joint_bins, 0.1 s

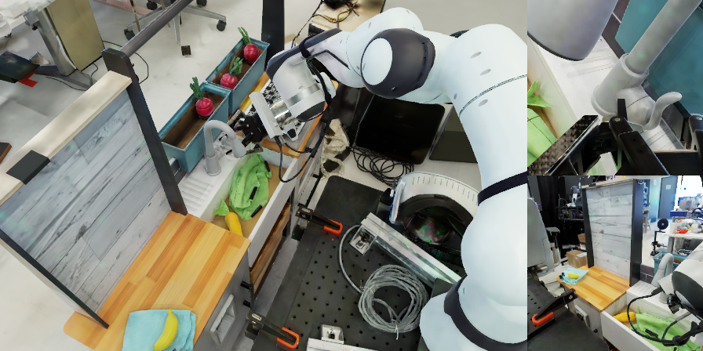R joints -51 75 19 -73 62 130 14, 666 -283 74, 65 59 -48, 76 -50 41, 40. Camera 223 340 915, 28 -54 -79, -89 -46 0

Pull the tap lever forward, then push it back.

128 128 128 128 128 128 128 117
